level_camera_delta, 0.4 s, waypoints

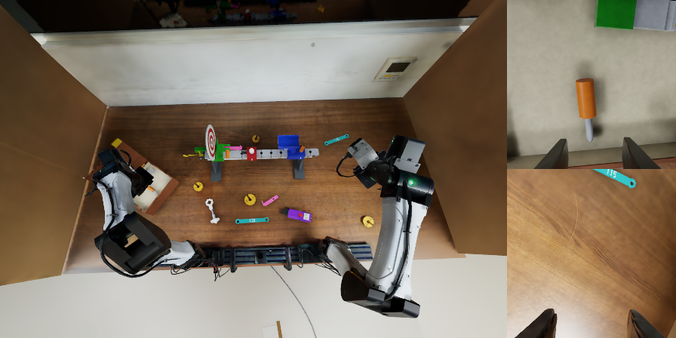R 358 621 242, 17 84 51, 73 -46 51, 38. L -437 780 221, -14 98 14, 60 -3 80, 29. Camera 909, -1 94 35, 100 1 0

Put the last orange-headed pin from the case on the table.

R500500500500500500501 L489518502497493500499
